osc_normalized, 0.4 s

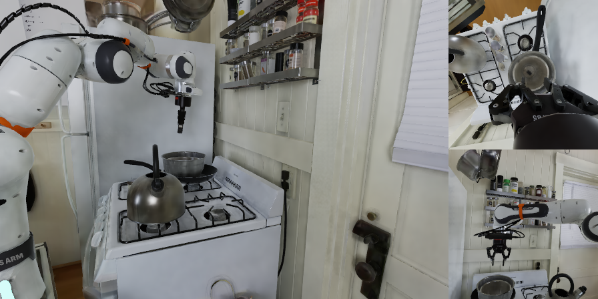R 629 336 269, -10 4 -99, 51 86 -1, 54. Camera 67 -654 390, 63 75 -18, 77 -64 2

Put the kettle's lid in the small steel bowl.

[0.003, 0.001, -0.008, 0.000, 0.000, 0.000, -0.25]
